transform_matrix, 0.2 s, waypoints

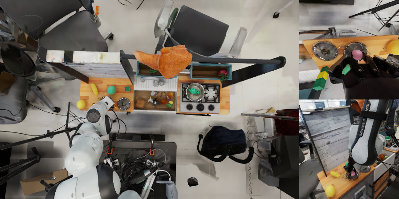R 569 247 40, 20 12 -97, -5 99 11, 41. Camera 567 -58 1123, 5 -1 -100, 9 -100 1
matrix: -0.979 -0.052 0.199 0.569 -0.029 0.993 0.117 0.247 -0.203 0.108 -0.973 0.040; gripper: 0.041

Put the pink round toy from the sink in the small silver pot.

gripper: 0.081
